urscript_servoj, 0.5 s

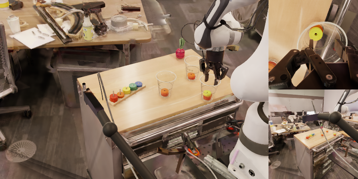R joints -23 11 5 -145 -5 153 -121, 419 -132 102, -5 1 -100, -94 -33 5, 47. Camera -492 669 913, 73 -34 -59, -42 -91 0
servoj([-0.3953, 0.1904, 0.0862, -2.5357, -0.0864, 2.6660, -2.1110])
rq_move(117)

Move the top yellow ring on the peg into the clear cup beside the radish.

servoj([-0.3605, 0.0371, 0.1468, -2.5321, -0.0443, 2.5394, -2.0898])
rq_move(67)
